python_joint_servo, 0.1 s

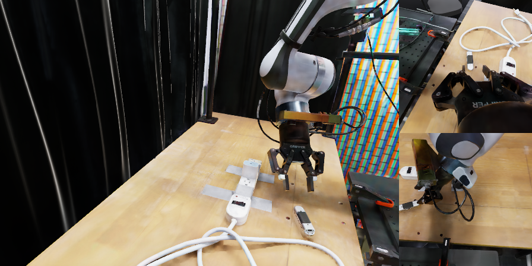R joints 3 22 -20 -140 49 118 13, 357 9 69, -22 67 -71, 95 31 1, 56. Camera 430 578 426, 29 -87 -40, -94 -33 4
arm.servo_j([0.047, 0.377, -0.356, -2.442, 0.856, 2.054, 0.228])
arm.gripper.move(0.056)

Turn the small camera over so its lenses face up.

arm.servo_j([0.057, 0.437, -0.326, -2.445, 0.914, 2.104, 0.189])
arm.gripper.move(0.055)
